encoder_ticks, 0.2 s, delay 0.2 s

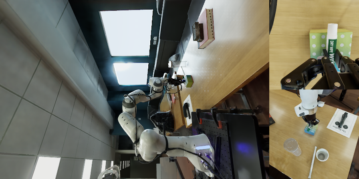R joints 41 52 2 -91 -3 141 19, 500 462 77, -2 -2 -100, -41 91 -1, 18. Camera 207 -832 514, 16 99 4, 0 4 -100
2515,2635,2069,1012,2015,3652,2265,18

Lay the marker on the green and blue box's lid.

2514,2650,2071,1019,2012,3673,2252,0
